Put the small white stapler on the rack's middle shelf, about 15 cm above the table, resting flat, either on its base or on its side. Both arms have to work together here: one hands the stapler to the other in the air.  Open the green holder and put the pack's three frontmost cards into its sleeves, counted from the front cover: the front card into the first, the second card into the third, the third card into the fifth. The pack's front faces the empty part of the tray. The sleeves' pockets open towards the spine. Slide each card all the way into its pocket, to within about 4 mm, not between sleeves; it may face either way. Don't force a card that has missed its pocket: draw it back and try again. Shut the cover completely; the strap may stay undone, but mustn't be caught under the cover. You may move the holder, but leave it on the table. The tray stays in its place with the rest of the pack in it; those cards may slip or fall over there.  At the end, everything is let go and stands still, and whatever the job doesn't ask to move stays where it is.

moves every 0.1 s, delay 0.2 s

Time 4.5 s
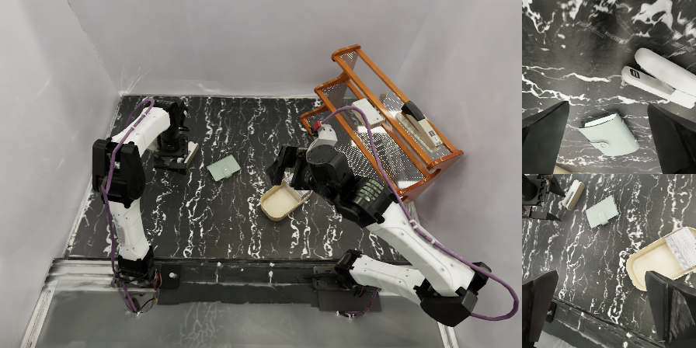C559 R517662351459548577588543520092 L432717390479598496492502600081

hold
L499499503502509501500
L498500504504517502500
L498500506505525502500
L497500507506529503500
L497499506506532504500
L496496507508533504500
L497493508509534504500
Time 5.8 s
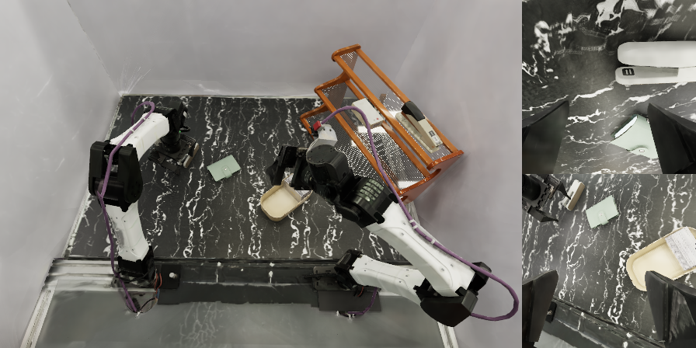C559 R517662351459548577588543520092 L431719392480597513547498588081

L498492511511534504500
L499491513511534504500
L500491513511534503500
L501491514511534502500
L501491514511535502500
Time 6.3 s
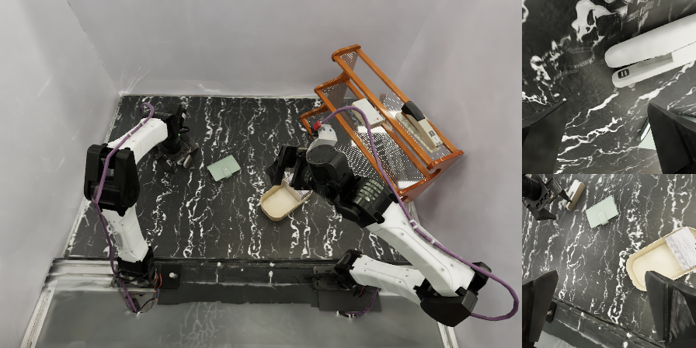C559 R517662351459548577588543520092 L429720393483595525578497563081

L501491514511535501500
L502490514511535501500
L503490514512535501500
L503490514512535501500
L504489514512535501500
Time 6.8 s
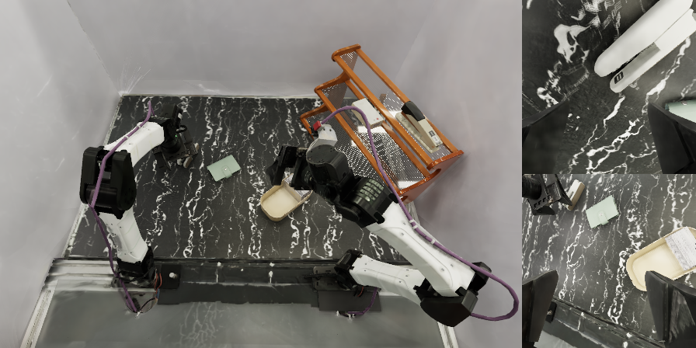C559 R517662351459548577588543520092 L429721394492594533594496535081

L504488515513535501500
L504489515513535501500
L504489513513535501500
L504489514513535501500
L504488514513535501500
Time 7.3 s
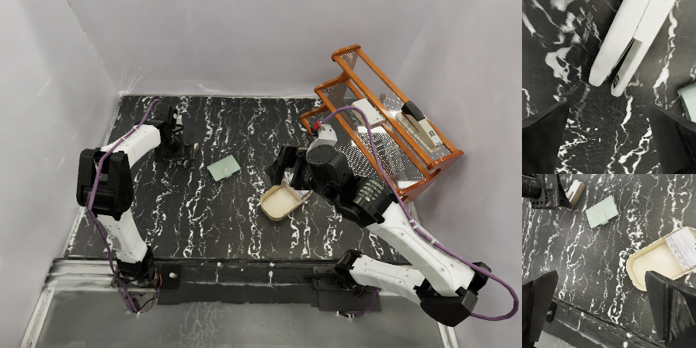C559 R517662351459548577588543520092 L428722396504593537600496499081

L505488514513535501500
L506488512512527500500
L506489511511519500500
L506489509510512499500
L506489508509508498500
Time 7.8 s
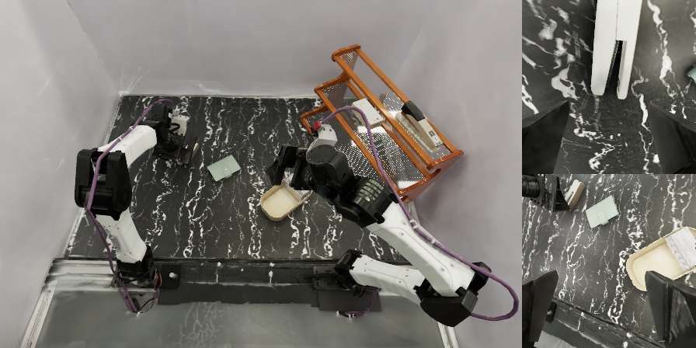C559 R517662351459548577588543520092 L428722398515591539595498468081

L506490508508506498500
L506489508508505498500
L504489508507504498500
L503491507506503499500
L502495505504501499500
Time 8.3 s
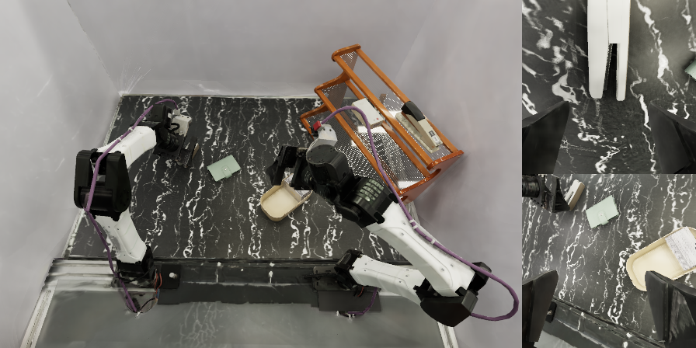C559 R517662351459548577588543520092 L428720399517589541593499463081

L501500502
L500503499
L500502499
L500502499
hold
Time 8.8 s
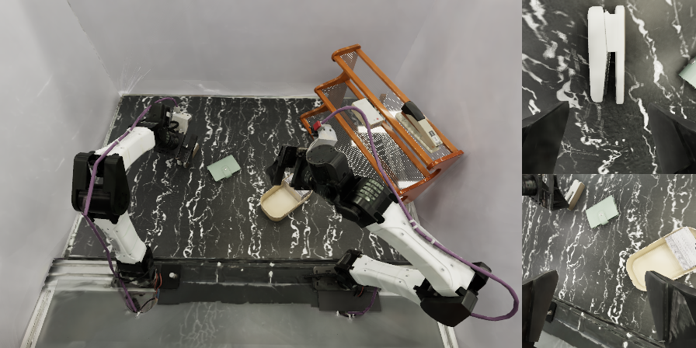C559 R517662351459548577588543520092 L429719400519587545592499462081

L500502499
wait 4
L501511503499501500500
L502518506499502500500
L503520506
L503524507
L503523505
L504521506
L503518505
L503517504
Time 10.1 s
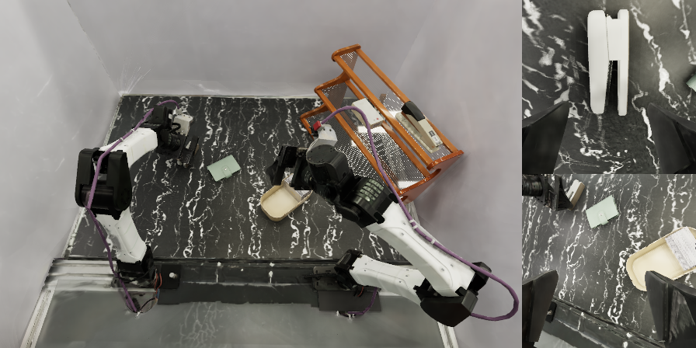C559 R517662351459548577588543520092 L429724402519588544592499462081

L503516503
L503517503
L503518503
L503517502
L503514501
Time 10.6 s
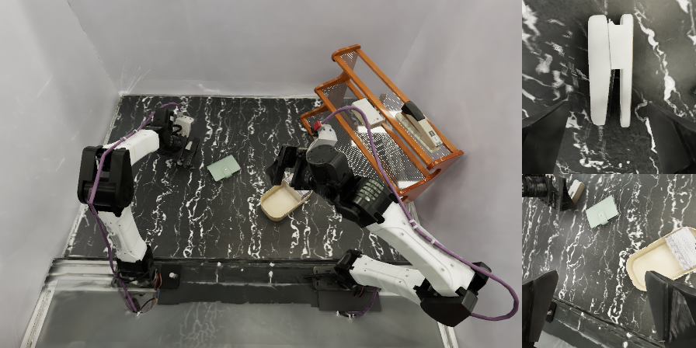C559 R517662351459548577588543520092 L429728403519587545592500462081

L503510500
L503509500
L503508500
L502508499
L502506499
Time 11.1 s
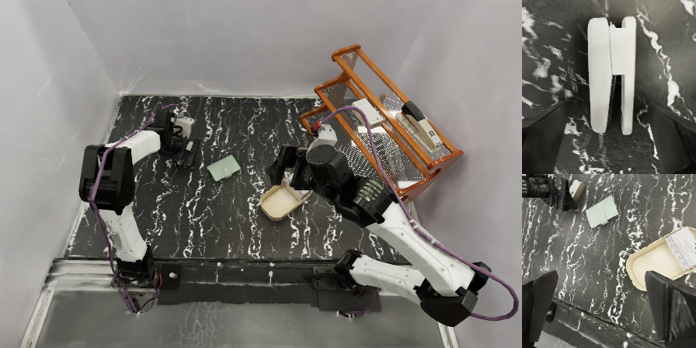C559 R517662351459548577588543520092 L429730404519587545592500462081

L502503499
L502502499
L502502499
L501502498
L501502498
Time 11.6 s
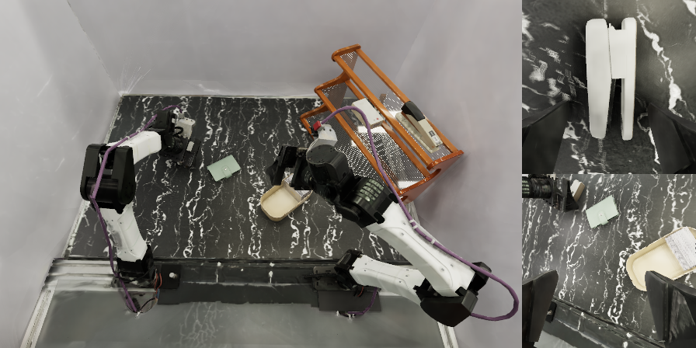C559 R517662351459548577588543520092 L430730404519587545592499461081

L500502498
L500502498
L500502498
L500502498
L500502498
L500501498
L500502498499501500460
L500502498499501500460
L500501498499501500460
L500501497499500500486
L500501497499499500490
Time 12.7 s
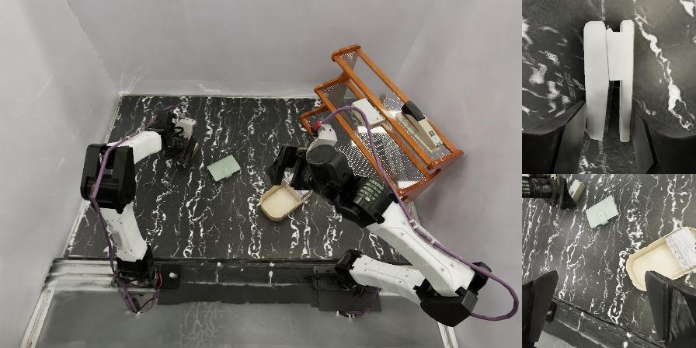C559 R517662351459548577588543520092 L430730404520587545592500460036

L499501497
L499501497
L499501497
L499501497499500500506
L499501497
L499501497
L499501497
L499501497
L499501497
L499501497
L499501497
L499501497
L499501497
L499501497
L499501497
L499501497
L499501497
L499501497
R497506503497498504467 L500486497
R494511506495496509467 L501471496
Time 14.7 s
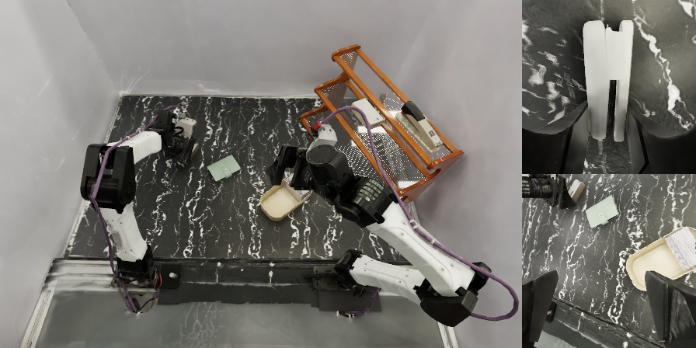C559 R517662351459548577588543520092 L430730404520587545592500460033

R492516509493494512477 L502460496
R487518510492491517500 L508448496500506500500
R481514510492488522500 L513437501504512500500
R477512510492487526500 L520433505508520499500
R475511510492485527500 L524434506511525498500
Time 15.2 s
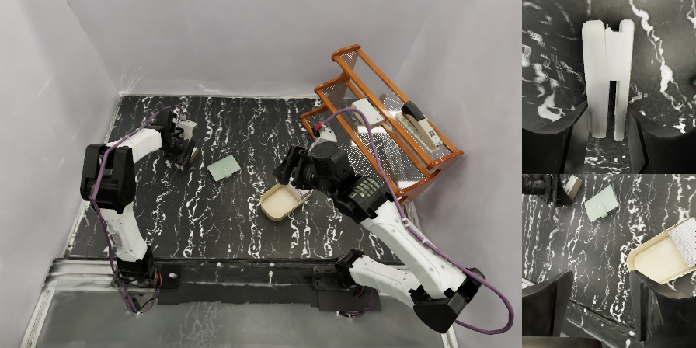C559 R517671355452552571583553516060 L431728398520592534590496458033

R473510510492484528500 L527440503511529497500
R473509511492484528500 L528446500511531497500
R474508511492484529500 L529448500511531497500
R475506510493485529500 L530448500512532496500
R476504510493485529500 L531446501512532496500
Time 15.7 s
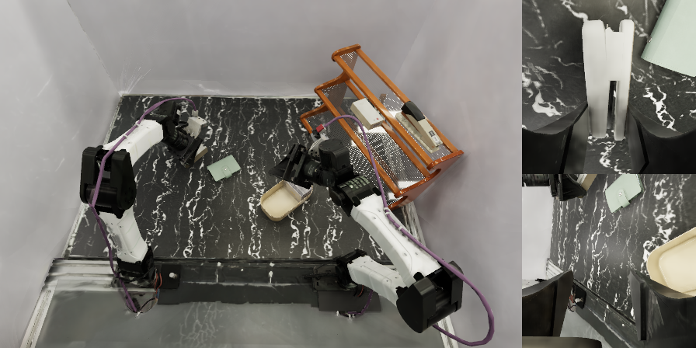C559 R511683361430546555561578512060 L441717393533592523571493430033

R478503510494485529500 L531447500512532495500
R479502511495485529500 L531450499512532495500
R481502511495486528500 L530455497510532495500
R482501509496486528500 L530461495509532495500
R484499509496486528500 L531466495508532495500
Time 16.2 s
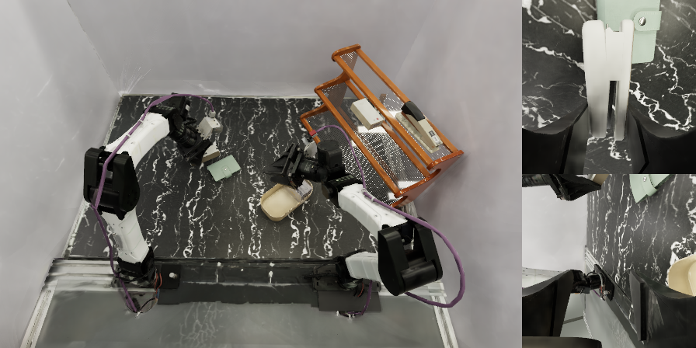C559 R505693366415532541537593503060 L450709390541590513545493411033

R486499509497487528500 L531474494507532495500
R488499508497487528500 L530480493506532495500
R492490503501490522500 L530481493506531495500
R497481498505492515500 L530479493506531495500
R500470496509495510500 L530478494506530494500
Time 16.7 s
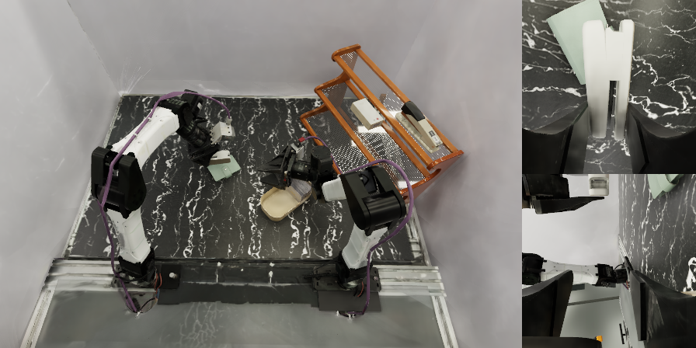C559 R499704371405512529509599489060 L459705384545589498510492401033

R501473497510496507500 L527478495506527494500
R501480498507498504500 L523480496505523494500
R501484499506498503500 L515481499505516495500
R501488500505499502500 L514481500505513494500
R501490501504500501500 L513481501505512494500
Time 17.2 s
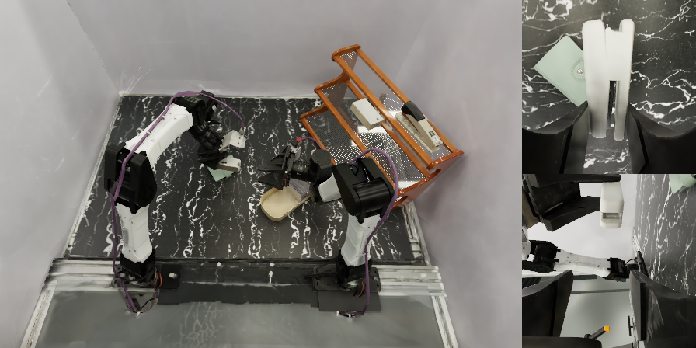C559 R499699370403504526502600494060 L467704381544589485480493402033

R500493501 L515481501505512494500
R500496501 L516481502505512494500
L516482501504512494500
R499503501 L515481501504511494500
R500503501 L512482502504508494500
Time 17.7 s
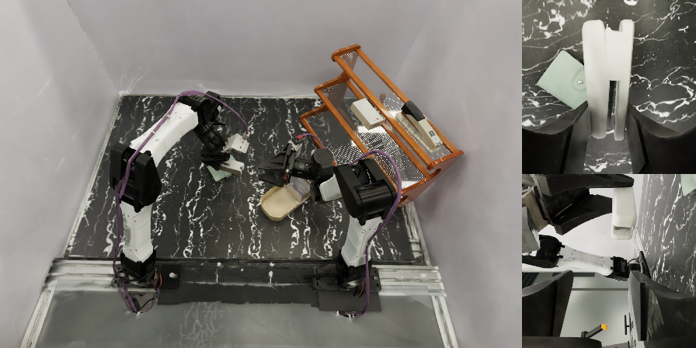C559 R499696370403501525501600498060 L470703379542588480469493405033

R500503501 L510482502504505494500
R500503501 L508482503504503494500
R499503501 L508482505505502494500
R500503501 L508483505505502495500
R500503500 L507482505505502495500
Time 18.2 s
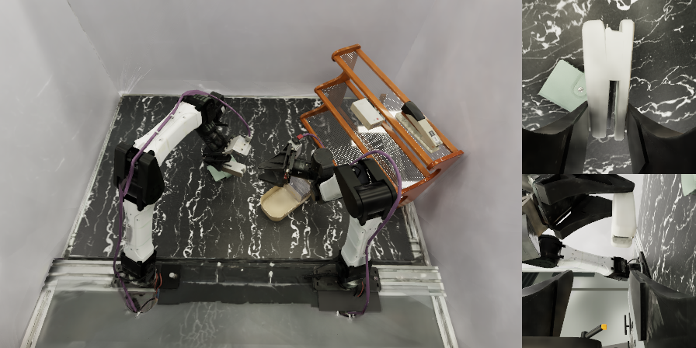C559 R499696370403501525501600498060 L472703378542588477464493407033

R500503500 L507483505504502495500
R500503500 L505487503503501496500
R500502500 L502492501
L500497499
L499498500
L499498500
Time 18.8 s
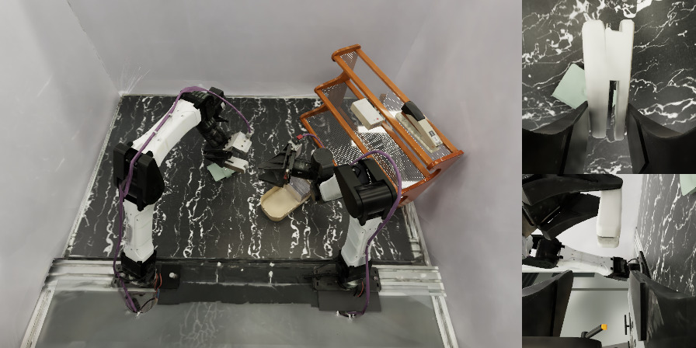C559 R499696370403502525501600498060 L474699380545587479462498408033

L499498500
L499498500
hold
L499498500
hold
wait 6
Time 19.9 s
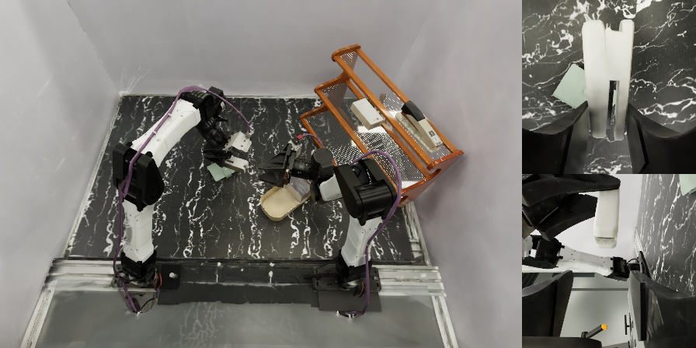C559 R499696370403502525501600498060 L474698380545587480462498408033

hold
L499502500
R488500504 L499502500
R477500509
R468500513 L500502499
R465502512
R473504510
R479505511497502499500
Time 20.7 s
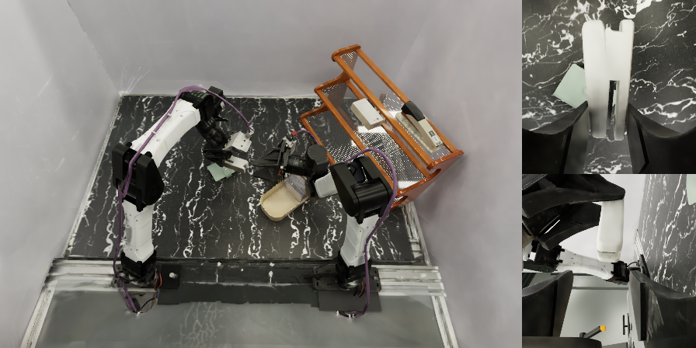C559 R492695373403501523501600500060 L474698380545587480462498408033

R482505510498502499500
R483505509
R485504506
R487504505
R488504504
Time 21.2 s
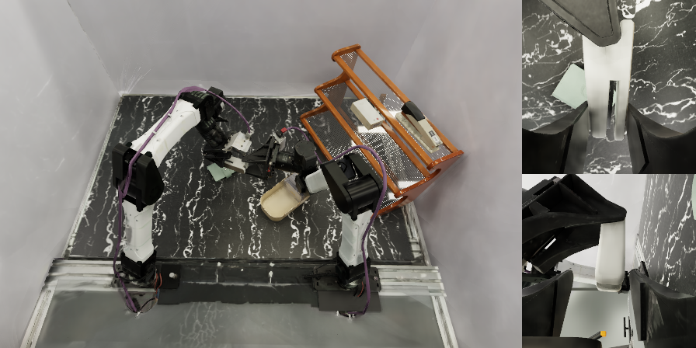C559 R486695376403501524501600499060 L474699379545587479462498408033

R488504504
R487504503
R489503503
R492503502
R494504501
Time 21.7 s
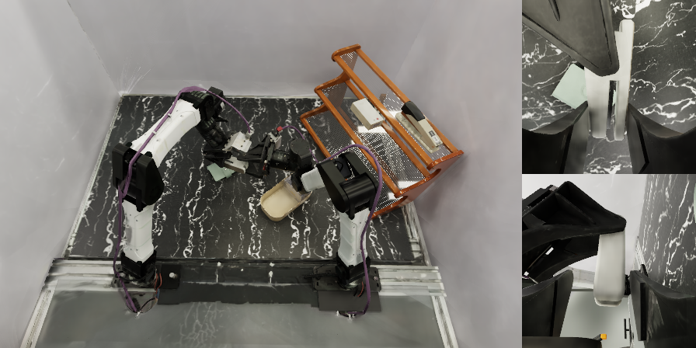C559 R482695378403501524501600499060 L474699379545587479462498408033

R496504501
R496504500
R496503500
R496503500
R496502500
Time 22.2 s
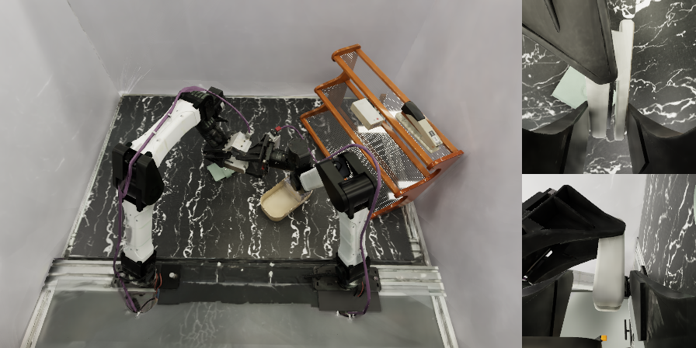C559 R482696378403502525501600498060 L474699379545587479462498408033

R497502500
hold
hold
hold
hold
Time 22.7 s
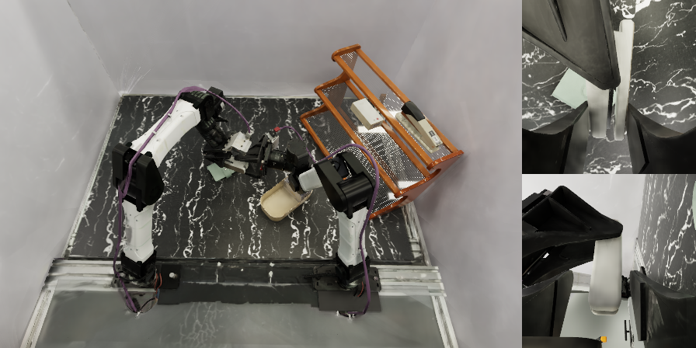C559 R481697378403502525502600498060 L474699379545587479462498408033

R501499500500500500460
R500500500500500500460
R500500500500500500463
R501497500500500501484
R501497500500500501484
